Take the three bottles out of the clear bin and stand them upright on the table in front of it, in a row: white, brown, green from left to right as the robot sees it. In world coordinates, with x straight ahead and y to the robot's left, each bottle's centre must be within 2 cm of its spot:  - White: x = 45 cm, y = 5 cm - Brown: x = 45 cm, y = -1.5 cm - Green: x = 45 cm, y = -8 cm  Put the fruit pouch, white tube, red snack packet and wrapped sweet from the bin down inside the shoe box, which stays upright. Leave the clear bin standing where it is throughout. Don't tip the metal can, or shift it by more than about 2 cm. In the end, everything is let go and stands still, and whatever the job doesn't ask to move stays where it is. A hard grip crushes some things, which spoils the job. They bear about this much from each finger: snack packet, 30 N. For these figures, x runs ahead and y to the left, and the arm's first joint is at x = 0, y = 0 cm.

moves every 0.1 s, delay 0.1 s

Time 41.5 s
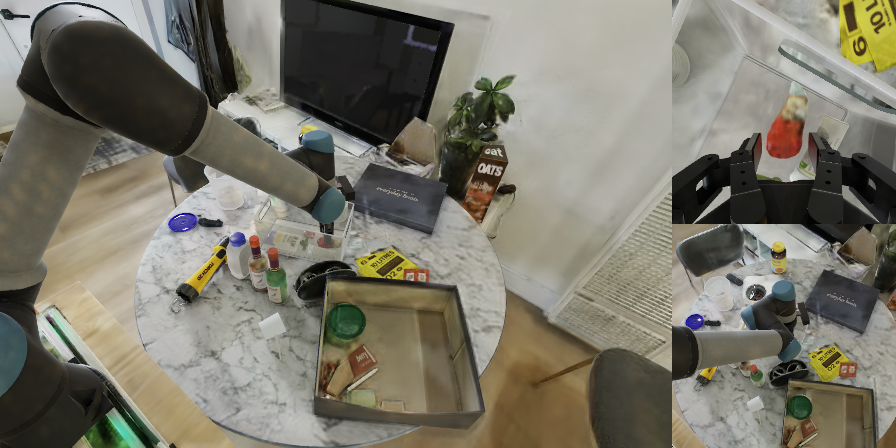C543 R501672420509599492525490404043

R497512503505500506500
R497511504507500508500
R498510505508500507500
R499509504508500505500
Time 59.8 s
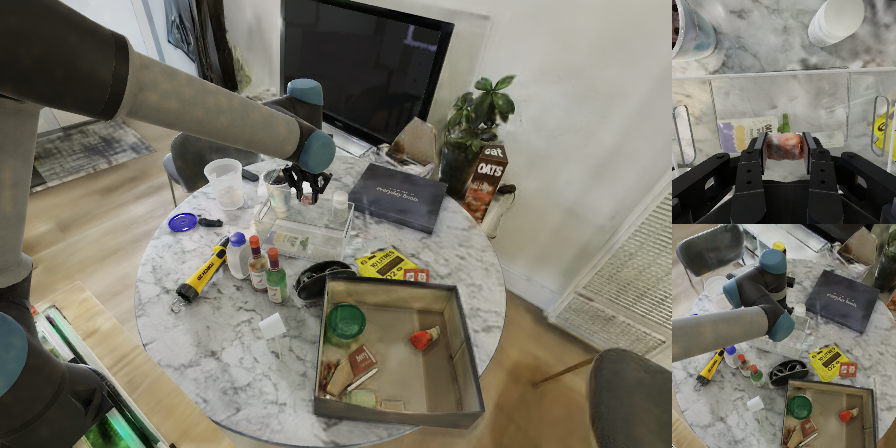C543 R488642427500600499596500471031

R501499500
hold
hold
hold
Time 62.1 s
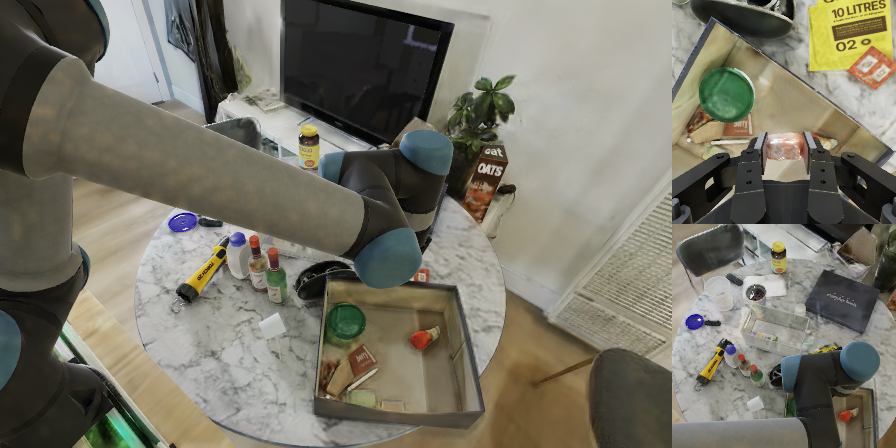C543 R541634347500600500581500558031

R549544424500475501490
R538566443500483500490
R525584463500490500490
R516596478500495500490
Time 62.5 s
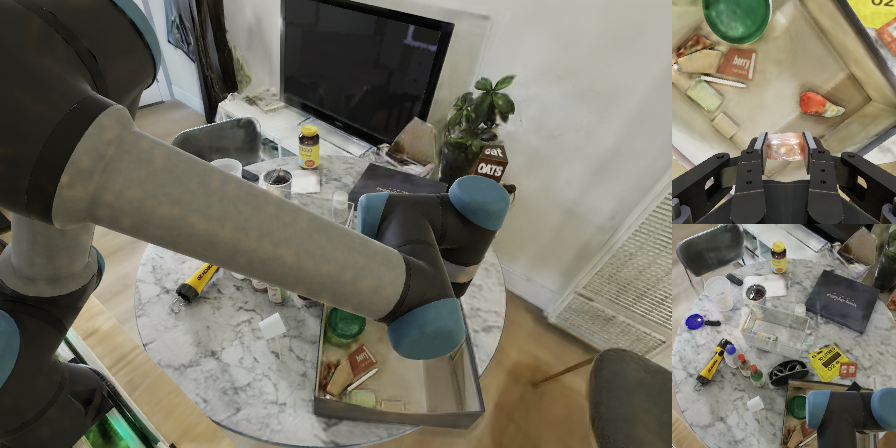C543 R553644330500600500568500573031

R509595488
R504591494
R501576497
R499561498
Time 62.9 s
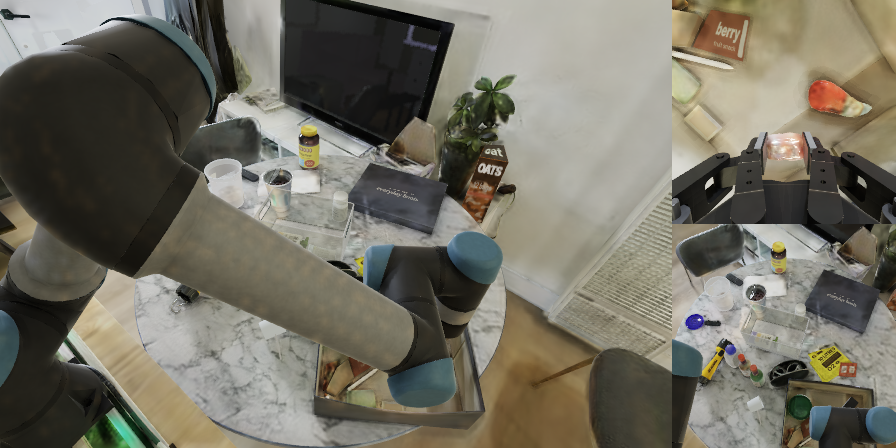C543 R555666327500600500567500574031

R498545499
R498533499
R498522500
R498515500
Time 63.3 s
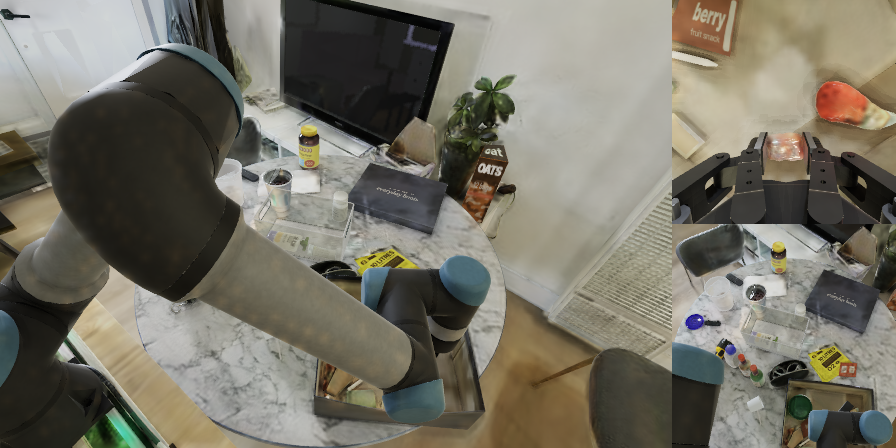C543 R556675327500600500567500574031

R497510500500500501516
R497507500500500501516
R498505500500500501516
R498502500500500500516
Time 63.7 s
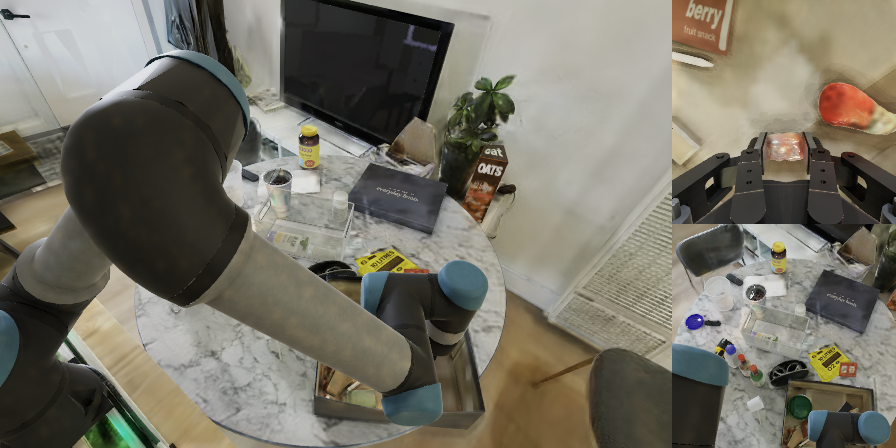C543 R555677327500600500567500574033

R499501500500500500513
hold
hold
hold
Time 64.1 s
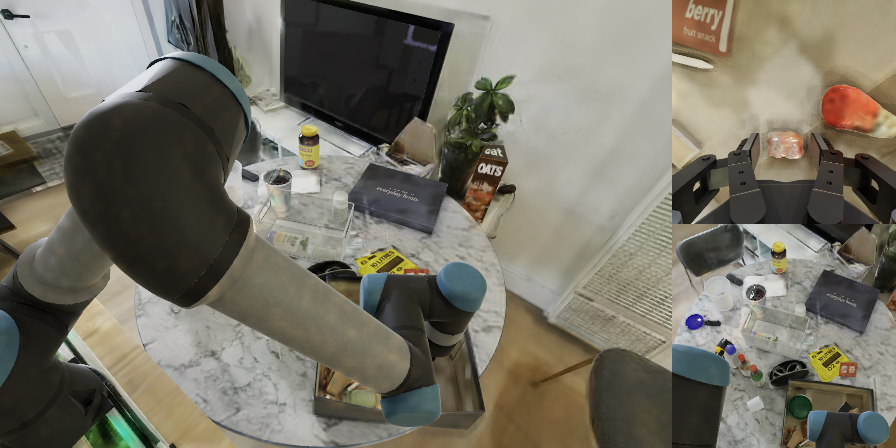C543 R555678327500600500567500574046

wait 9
R500489500499499500500
R500480500499498501500
R499458500497496502500
R498440501495494503500
R497418502493491503500
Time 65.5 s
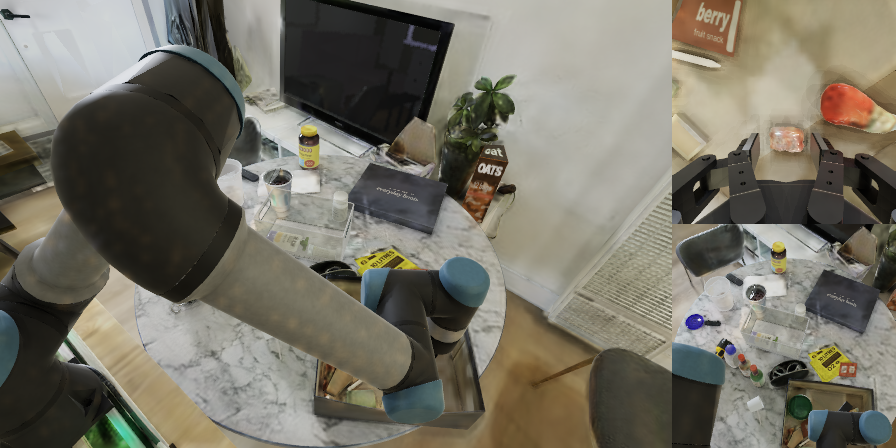C543 R555669326498600498565503576046

R496401503492490504500
R491394513491488504486
R485391522490487505486
R472413546489486505486
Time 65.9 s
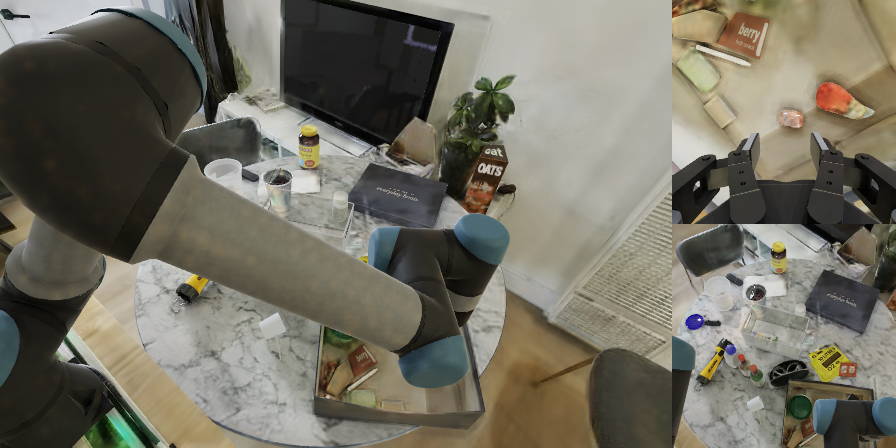C543 R554649328496600491559510580046

R461435567489486505490
R452460585489486505500
R447478597489487505500
R444489603489487505500
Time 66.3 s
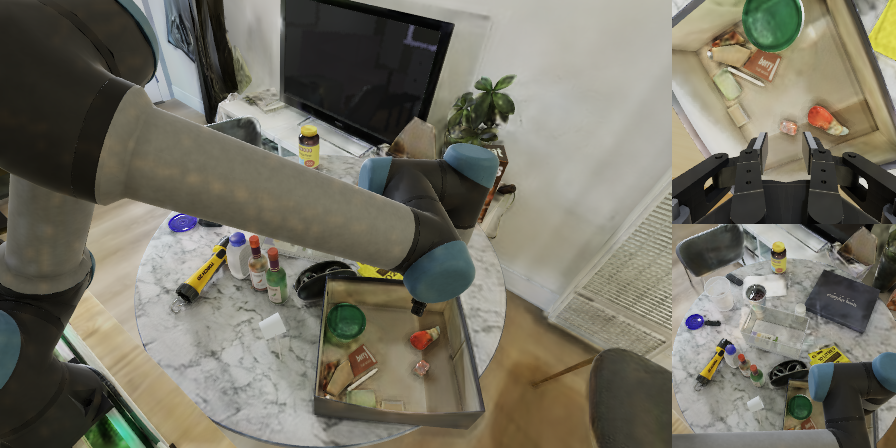C543 R544634343493598482548520585032

R442494606490487505500
R442497607490487505500
R441499607490487505500
R441501607490488505500
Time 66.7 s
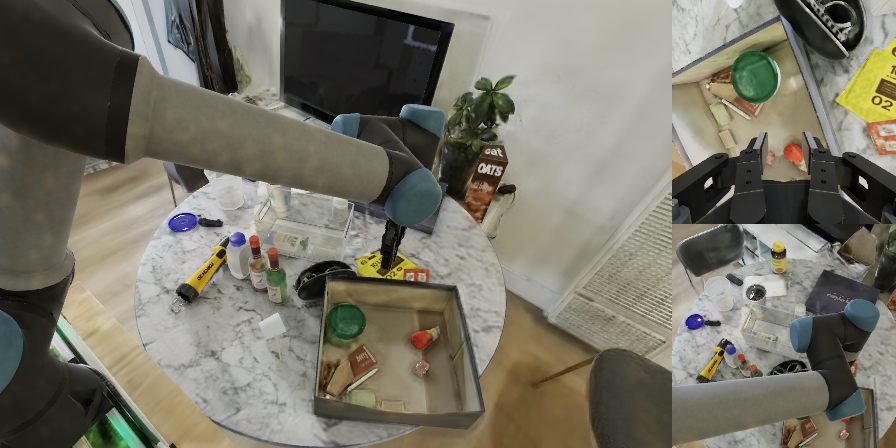C543 R531632369491596473538529588032

R440502607490488505500
R440502607490488505500
R440503607490488505500
R442515599490488505500
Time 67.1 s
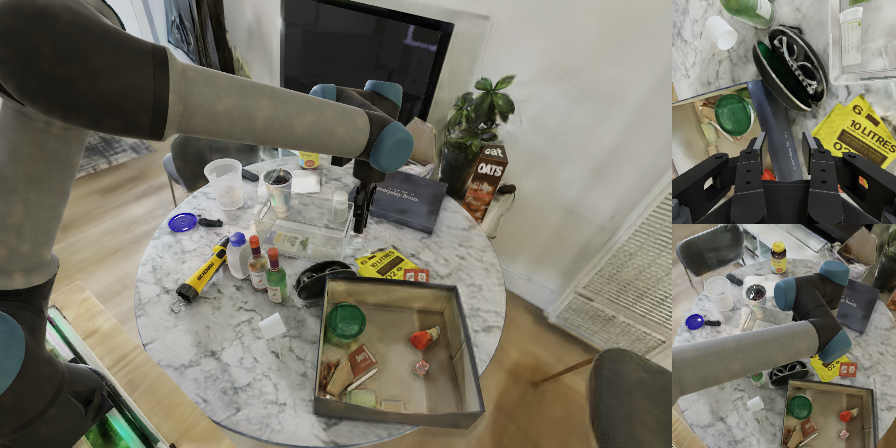C543 R517631394490593464528537589032

R444528590490488505500
R456550562492491503500
R466568536495494502500
R478575514497497501500
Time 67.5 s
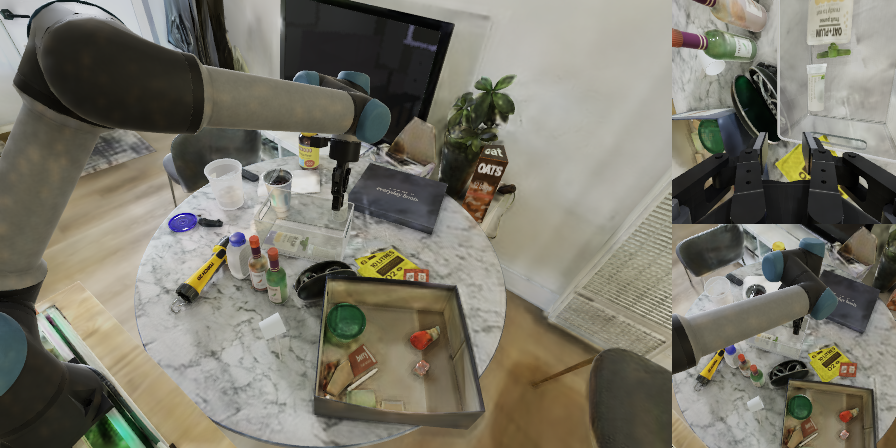C543 R506638413491590457519544588032

R485576500
R490565494
R493553492
R495539493
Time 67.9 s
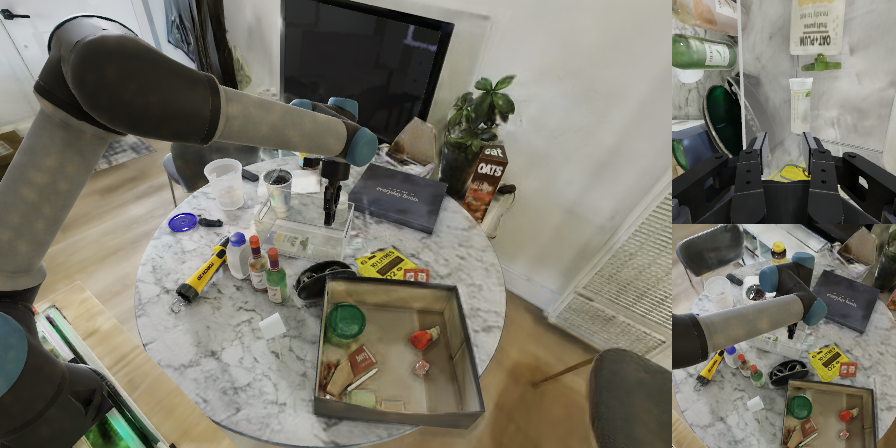C543 R503654413491589456518545587032

R497529495
R498520497
R498514498
R499510498
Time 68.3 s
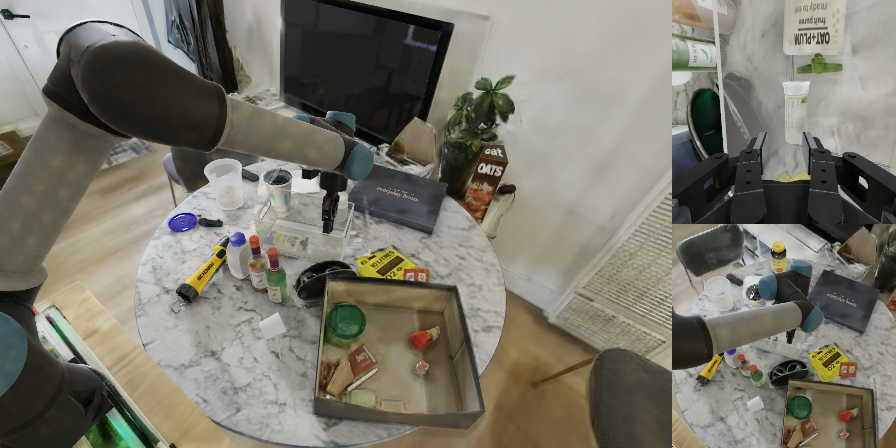C543 R502660413491589456518545587032

R499508499
R499506499
R499506499
R499505499
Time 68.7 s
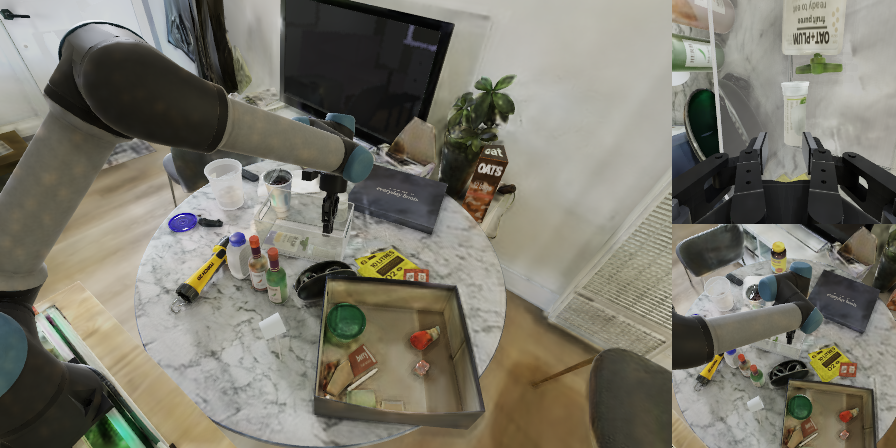C543 R502661412491589456518545587032

R499504499
R499502499
hold
hold
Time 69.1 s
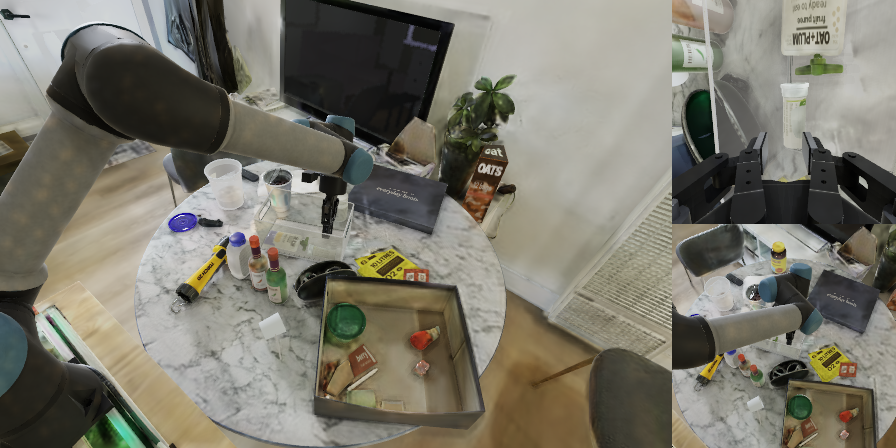C543 R502662412491589455518545587032

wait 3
R499508499
R497517498
R495525496
R494531495
R494531495
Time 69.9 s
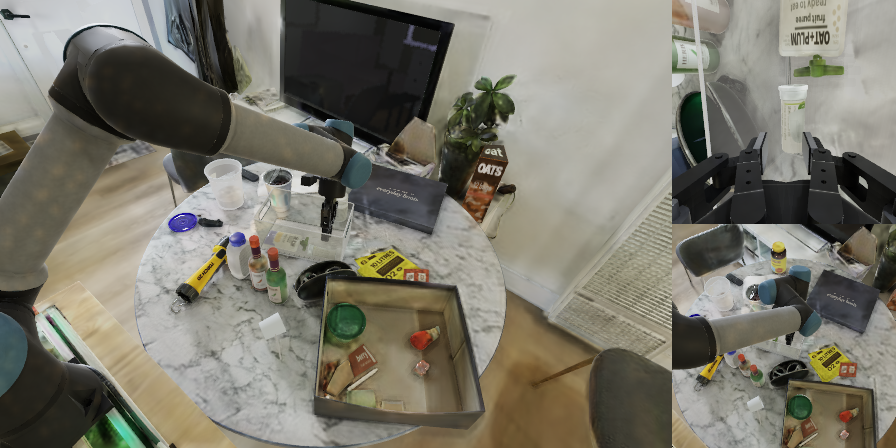C543 R501666411491589456518545587032

R495530494
R496525495
R498520496
R498516496
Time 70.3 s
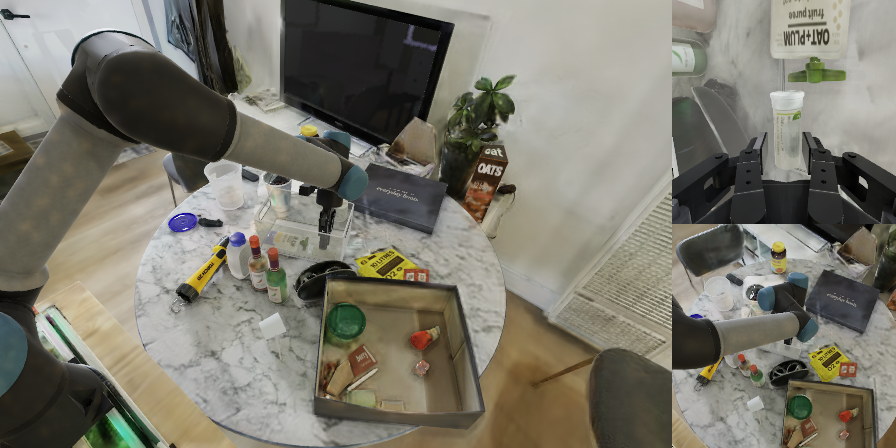C543 R500672410491589456518545587032

R499513497
R499510497
R499509498
R500506499
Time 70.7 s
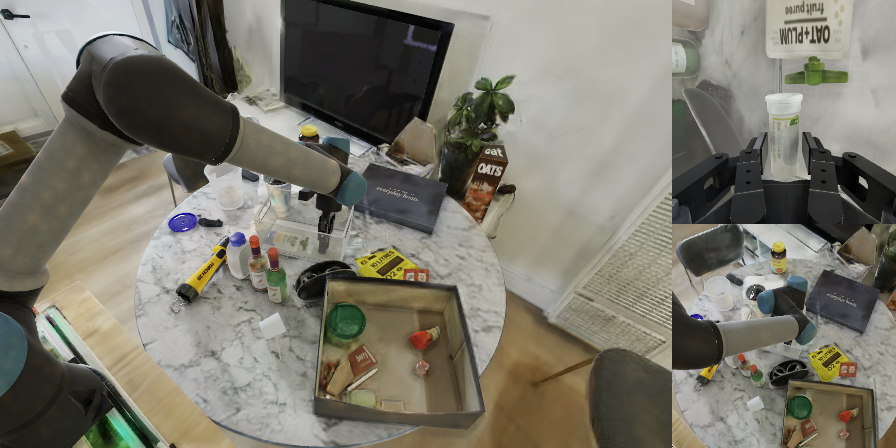C543 R500675410491589456518545587032

R500504499
R500503499500500501468
R500502499500500500468
R500502499500500500468
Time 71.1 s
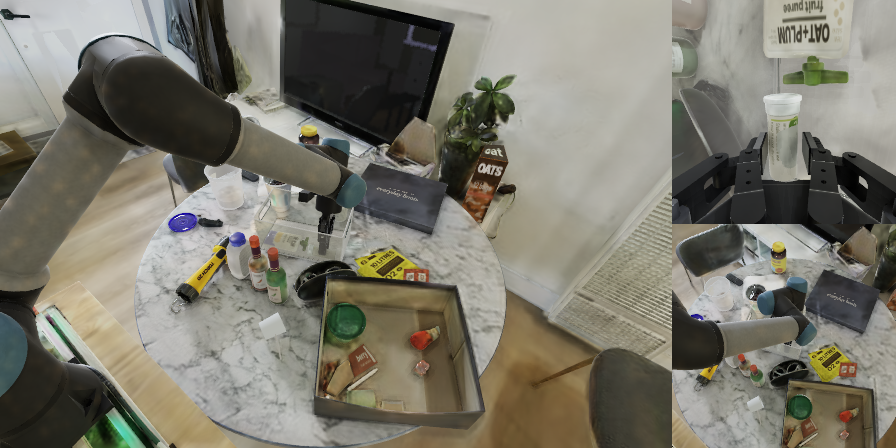C543 R500676409491589456518545587032

hold
R499501500500500500474
R499501500500500500474
R500495502500500500474
R500489504
R501477506502500500490
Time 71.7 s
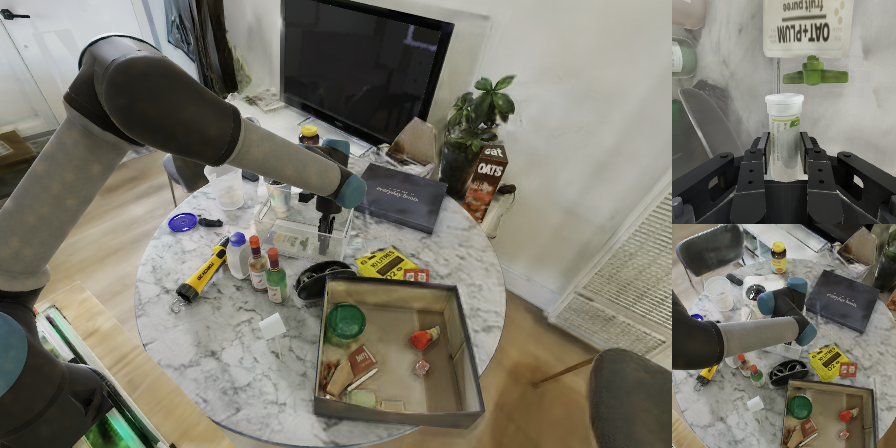C543 R500676409491589456518545587026

R501466508504500500490
R501450511508500499490
R501437512511500498490
R500427513513500497490
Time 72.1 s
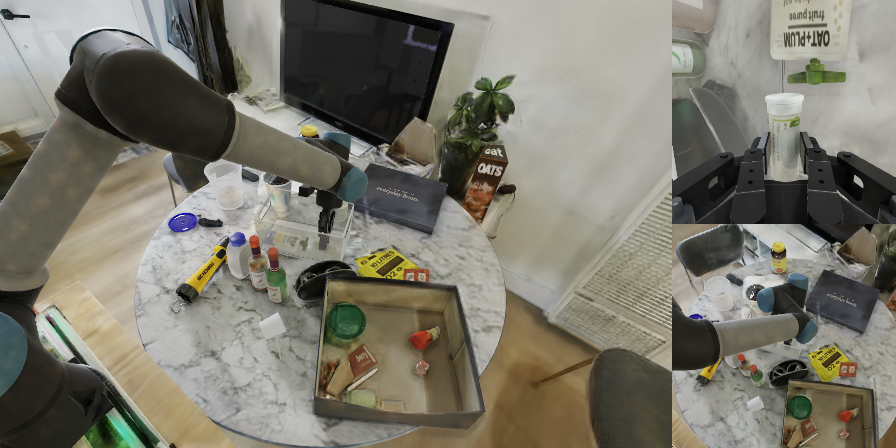C543 R500668411491591459518542589026

R498420512515500497490
R497427511513500497490
R496436509512500497490
R497451507509500498490
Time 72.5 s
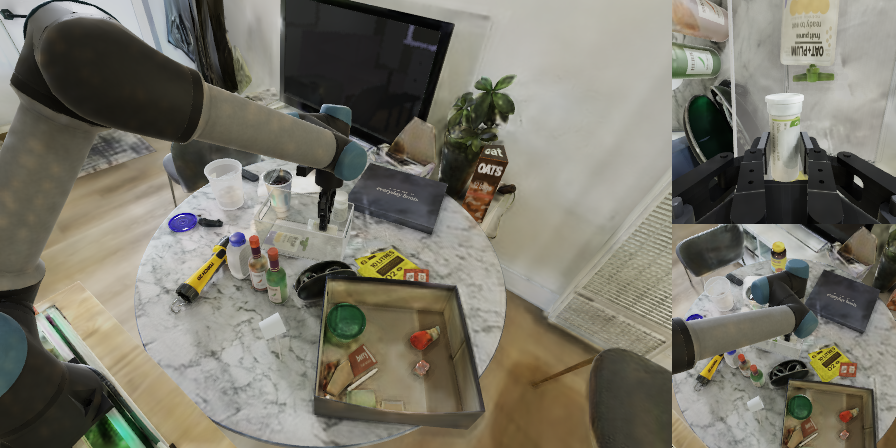C543 R500651414493595469519532593026

R497464505506500498490
R498476503504500499490
R499484502
R499489501
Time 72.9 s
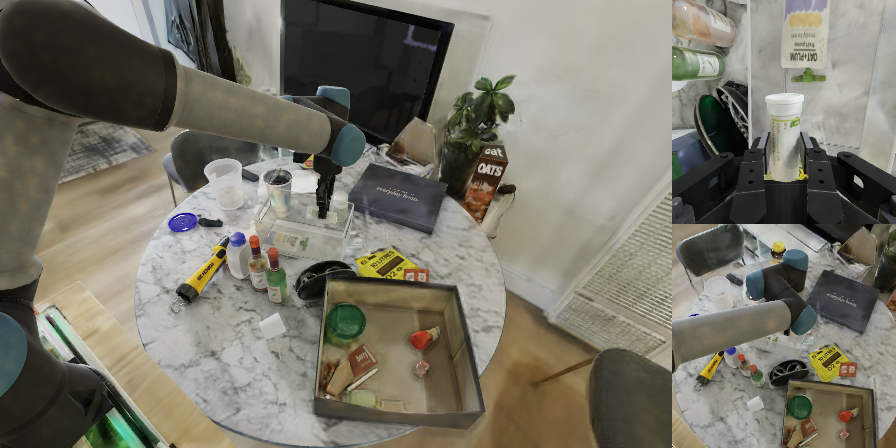C543 R499644415494596474519527594026

R500492501
R500494501
R500495501
R500495501
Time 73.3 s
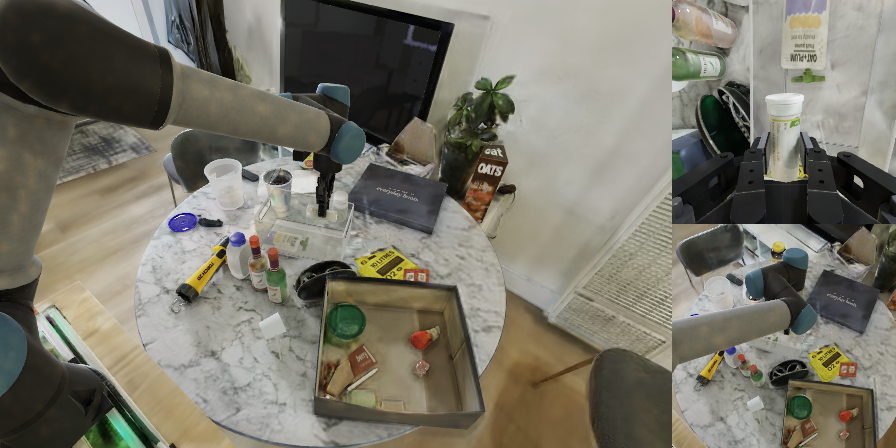C543 R499643415494596474519527594026

R500496501
R500497501
hold
hold
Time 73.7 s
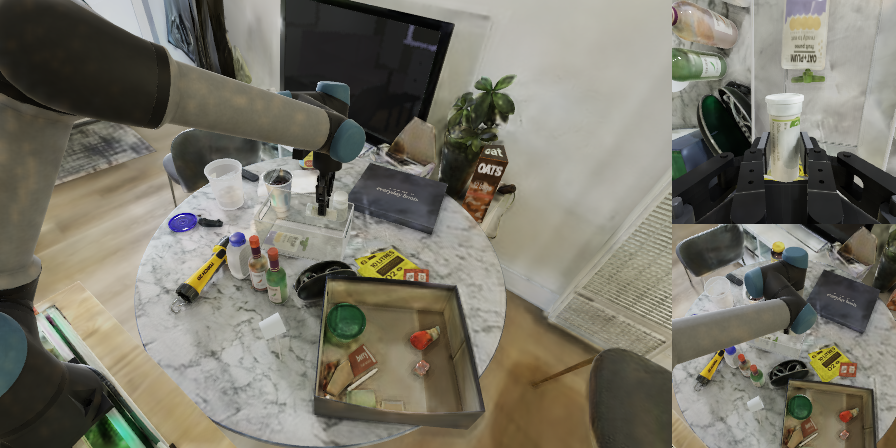C543 R499642415494596474519526595026

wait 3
R504497492
R509494485500499500490
R519488466
R528483450500498500490
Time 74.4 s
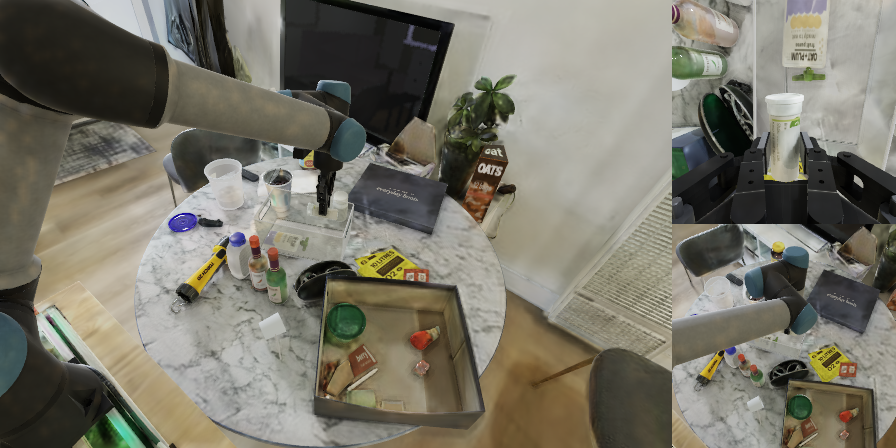C543 R500641413494597475519526595026

R539484430500497500490
R547486416500496500490
R552490406500496500490
R555493400500496500490
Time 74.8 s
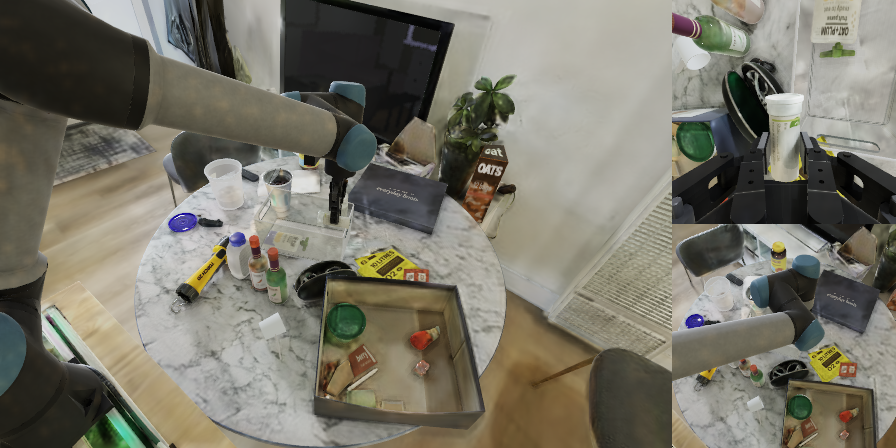C543 R512636394495597475516526595026

R556495397500496500490
R557497395499496500490
R557497394499496500490
R557498394499496500490
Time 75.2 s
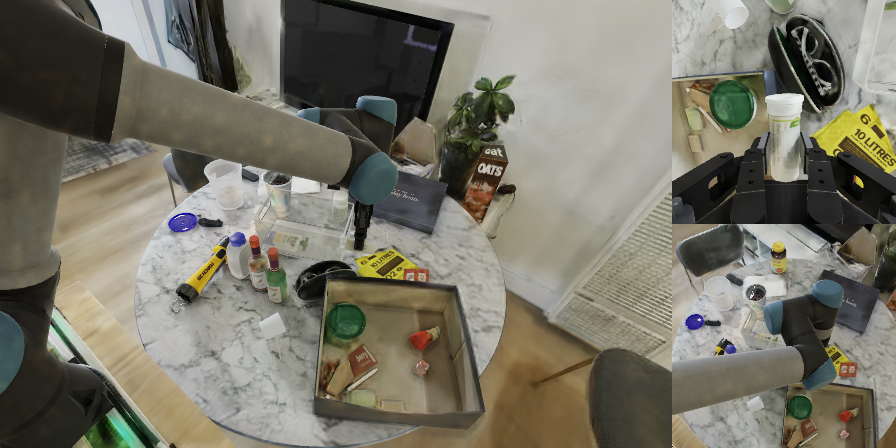C543 R524635373496597475513526596026

R557498394500496500490
R557498394500497500490
R557498394500497500490
R557498394500497500490
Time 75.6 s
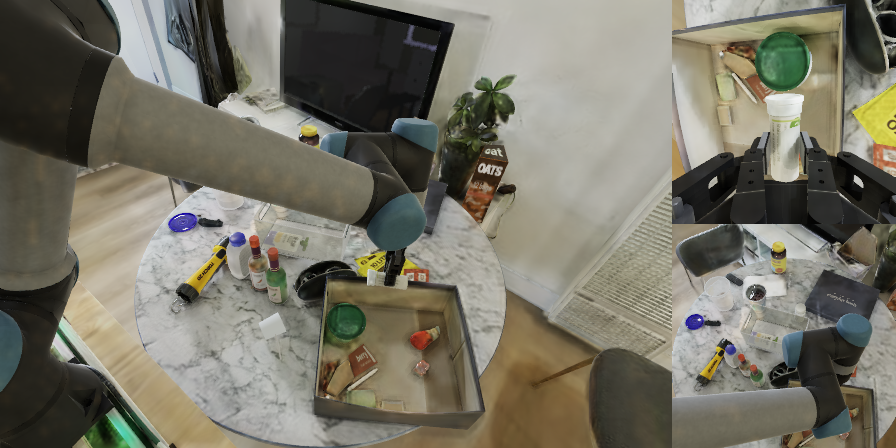C543 R538634348497597475510526596026

R556508397499496500490
R555519401499496500490
R545542419499497500490
R535563436
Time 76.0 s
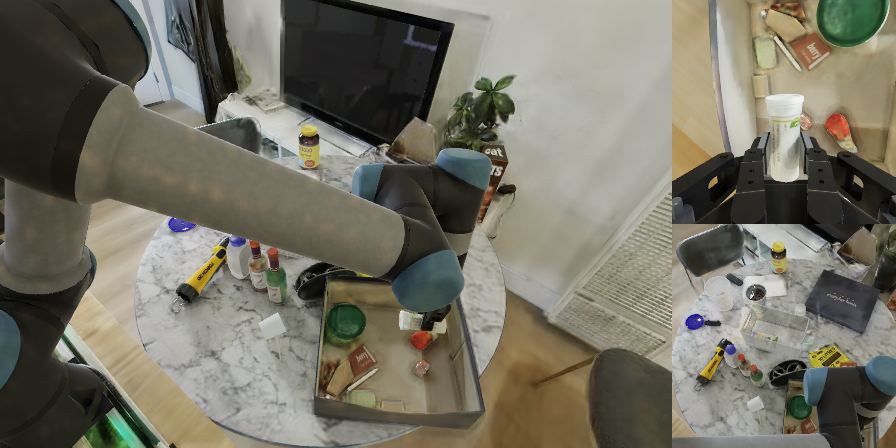C543 R551636324498597474507526596026

R523581456
R515592471
R508591481
R504587487
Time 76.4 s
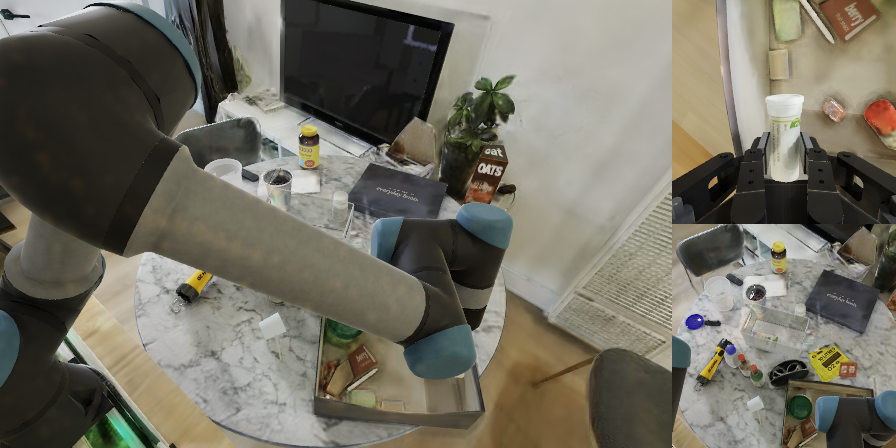C543 R557654314499597474507526596026

R502572491
R500559493
R499543495
R498532496
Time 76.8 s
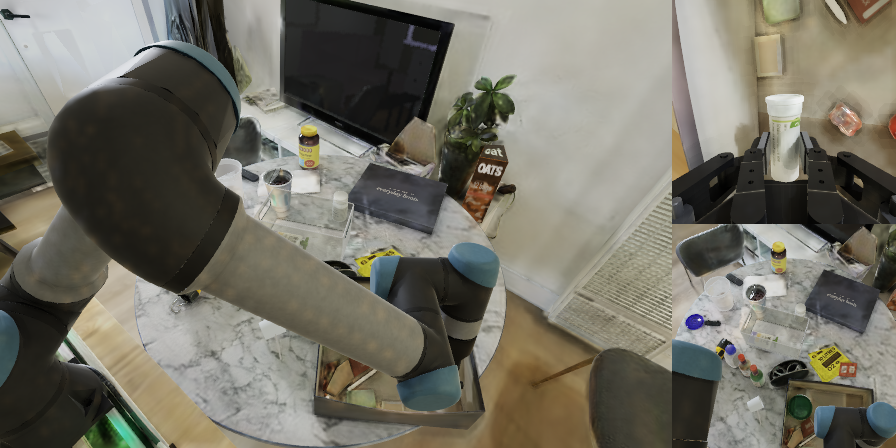C543 R558670312499597474507526596026

R497522497
R497515498
R497510498500500501514
R497507498500500501514
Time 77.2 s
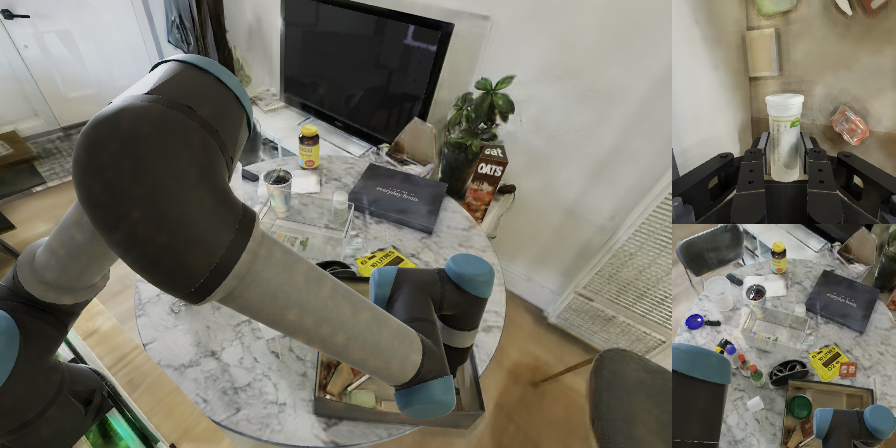C543 R558674312499597474507526596026

R497506498500500501514
R497506498500500501514
R497505499500500501511
R498504499
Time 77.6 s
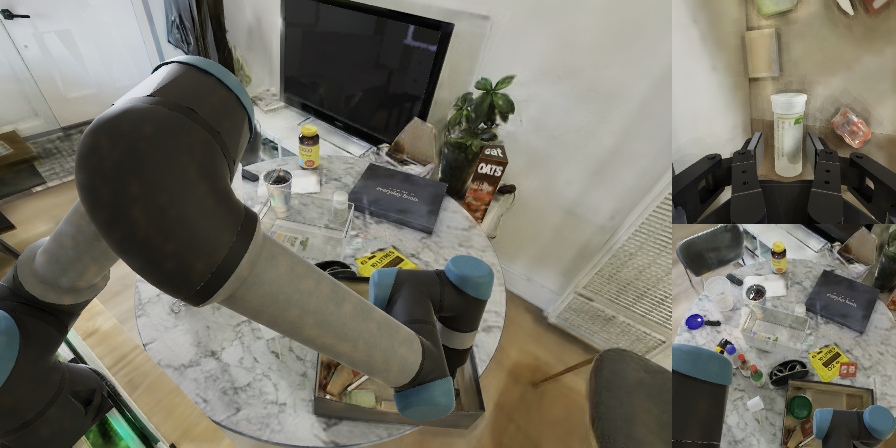C543 R558674312498597474507526596040

R499502499
R499501500
hold
hold
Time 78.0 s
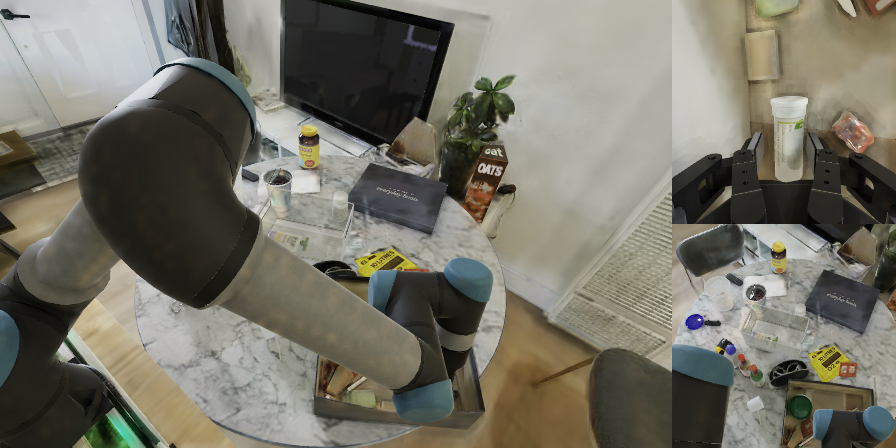C543 R557675311498597474506526596040

R500490501500502499500
R500480501500505498500
R499459502500511497500
R499440504500516496500
R497418506500521494500
R497401508500525493500
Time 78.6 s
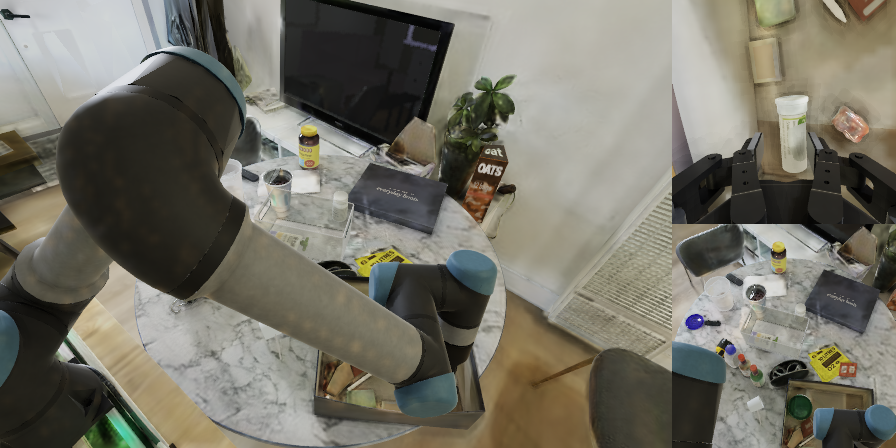C543 R557666312497597474516526595040

R490394519499530492478
R484392529499534491478
R469413550499535490478
R457435568499536490490
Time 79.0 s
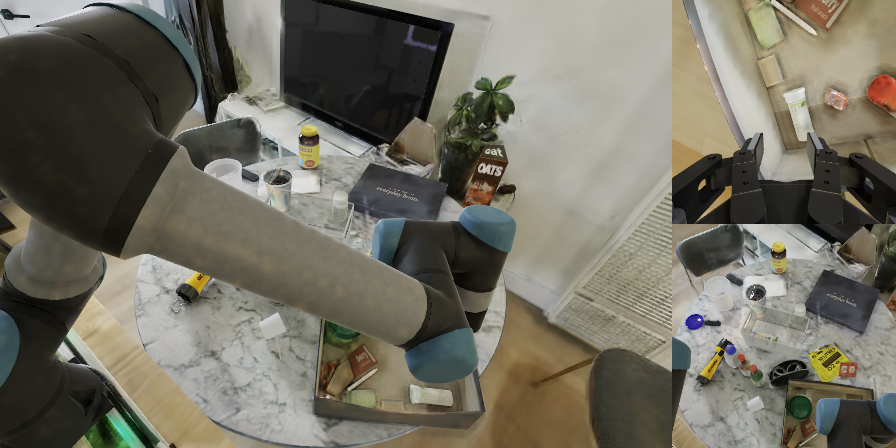C543 R554643316496597474541525588027

R447458583499535490491
R440475592500534491500
R436486597500533491500
R434491599500532491500
